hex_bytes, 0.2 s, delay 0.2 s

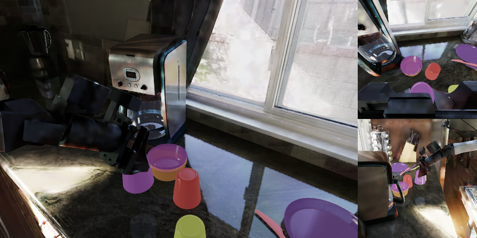R -101 339 416, 58 57 57, 70 0 -71, 61. Camera 480, 0 47 88, 100 0 0

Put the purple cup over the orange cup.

90E9339CB7927EE85545F
